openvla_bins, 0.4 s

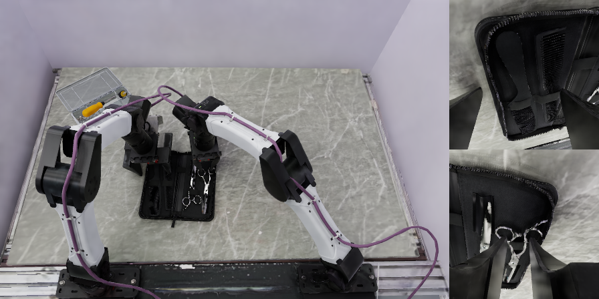R -57 49 1048, -6 42 91, 98 -13 12, 25. L -210 60 1045, 21 44 87, 98 -8 -19, 88. Camera 960, 4 -51 -86

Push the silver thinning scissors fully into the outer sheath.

128 130 130 127 130 127 0 128 128 128 128 129 129 254
